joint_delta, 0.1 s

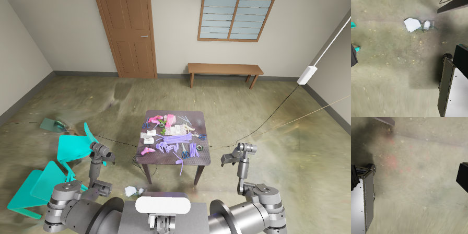R joints 124 -63 -73 -97 8 136 -16, 443 -503 98, 0 3 -100, 17 -99 -3, 96. L joints 56 72 -86 -107 -14 140 -21, 426 533 120, 5 1 -100, -1 -100 -1, 96. Camera -127 -32 1306, 68 0 -73, 1 -100 2

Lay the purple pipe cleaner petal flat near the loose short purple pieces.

R538444457579484457411500
